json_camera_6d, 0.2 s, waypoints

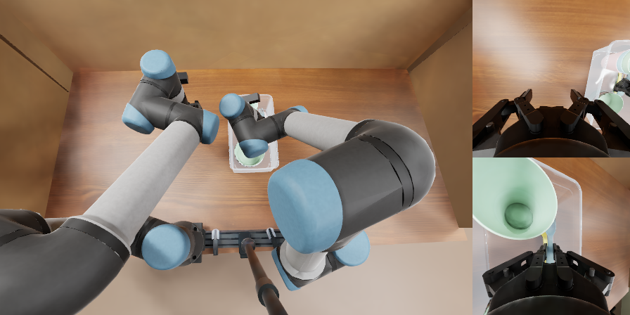R 103 -125 933, 41 9 91, 91 -15 -40, 13. L -189 -137 823, 0 30 95, 100 -9 3, 85. Camera 918, 0 -30 -95
{"right": {"position": [0.103, -0.125, 0.933], "rotation": [-0.098, -0.985, 0.143, 0.906, -0.148, -0.396], "gripper": 0.013}, "left": {"position": [-0.189, -0.137, 0.823], "rotation": [-0.092, -0.950, 0.298, 0.996, -0.088, 0.027], "gripper": 0.085}}

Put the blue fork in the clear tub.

{"right": {"position": [0.104, -0.122, 0.940], "rotation": [-0.092, -0.984, 0.150, 0.906, -0.145, -0.397], "gripper": 0.027}, "left": {"position": [-0.189, -0.137, 0.822], "rotation": [-0.093, -0.950, 0.299, 0.996, -0.088, 0.028], "gripper": 0.085}}
